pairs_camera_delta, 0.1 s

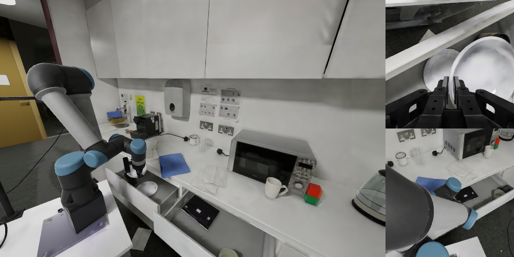R -351 301 836, -26 75 61, -47 -65 59, 7. Camera 585, 3 -95 -31

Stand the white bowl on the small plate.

position x=+3 y=+10 z=+6 rotation rx=+0.0 ry=+0.1 rz=-0.1 grip=-7
